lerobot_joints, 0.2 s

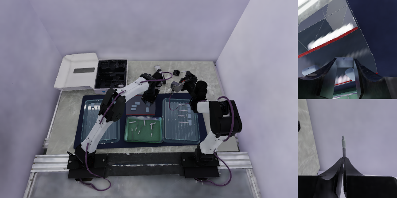R joints 2 98 37 56 -18 -90, 472 -262 194, 93 36 -7, 7 0 100, 4. L joints -44 144 125 -61 -3 -14, 364 -29 21, 17 -9 -98, -48 -88 0, 31. Camera -177 2 965, 52 -3 -86, -2 -100 3
{"right_j1.pos": 2.0, "right_j2.pos": 97.9, "right_j3.pos": 37.3, "right_j4.pos": 56.1, "right_j5.pos": -18.3, "right_j6.pos": -90.1, "right_grip.pos": 5, "left_j1.pos": -44.0, "left_j2.pos": 143.7, "left_j3.pos": 124.9, "left_j4.pos": -60.9, "left_j5.pos": -2.7, "left_j6.pos": -13.8, "left_grip.pos": 36}

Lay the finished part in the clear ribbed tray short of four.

{"right_j1.pos": 4.4, "right_j2.pos": 97.5, "right_j3.pos": 35.3, "right_j4.pos": 57.6, "right_j5.pos": -18.5, "right_j6.pos": -90.1, "right_grip.pos": 0, "left_j1.pos": -43.9, "left_j2.pos": 142.8, "left_j3.pos": 126.9, "left_j4.pos": -63.7, "left_j5.pos": -2.6, "left_j6.pos": -13.7, "left_grip.pos": 0}
